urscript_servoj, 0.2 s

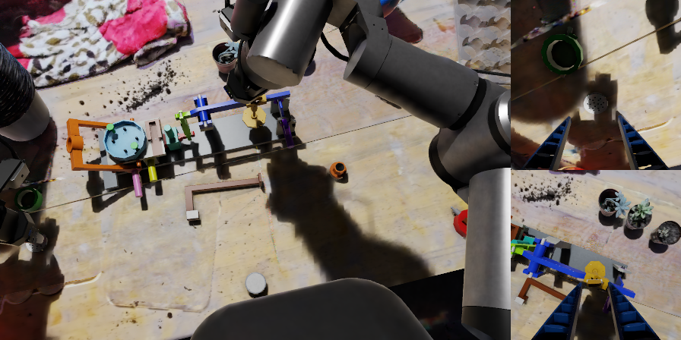R joints -89 -46 58 -81 -77 86 -58, 500 -84 175, 26 12 -96, 40 -92 0, 33. L joints -60 85 -63 -94 93 75 87, 356 389 55, 0 0 -100, -36 -93 0, 60. Camera 144 -7 841, 30 -6 -95, -21 -98 0
servoj([-1.5450, -0.8059, 1.0046, -1.4207, -1.3488, 1.5085, -1.0139]) # right
rq_move(171) # right
servoj([-1.0428, 1.4821, -1.0967, -1.6370, 1.6251, 1.3013, 1.5224]) # left
rq_move(103) # left

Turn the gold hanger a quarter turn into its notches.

servoj([-1.5351, -0.7989, 1.0116, -1.4172, -1.3408, 1.4977, -1.0171]) # right
rq_move(169) # right
